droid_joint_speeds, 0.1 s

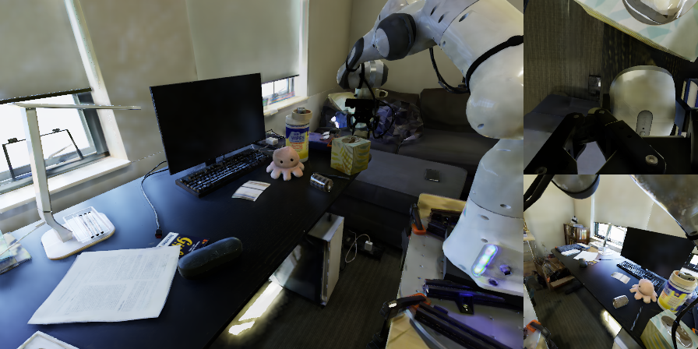R joints -40 55 -24 -74 23 122 23, 411 -614 113, -1 3 -100, 100 1 -1, 63. Camera 144 607 510, 50 -75 -44, -84 -54 -5

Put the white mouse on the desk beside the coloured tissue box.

[-0.07, 0.27, 0.09, 0.14, 0.03, 0.14, 0.00, 0.74]
